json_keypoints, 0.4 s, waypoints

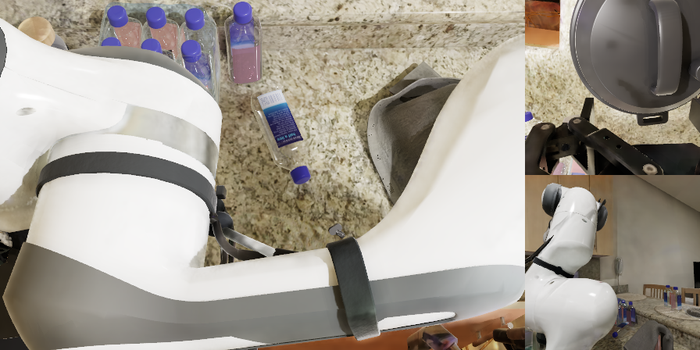R 612 -207 370, 4 -2 -100, 100 7 3, 89. Camera 452 -14 967, -3 -42 -91, -100 7 0
{"arm": {"points": [607.8, -205.4, 490.2, 558.0, -211.3, 368.4, 666.2, -203.4, 372.2]}}

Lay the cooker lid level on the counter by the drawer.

{"arm": {"points": [663.3, -191.0, 490.6, 609.0, -194.9, 370.7, 717.1, -185.2, 370.5]}}
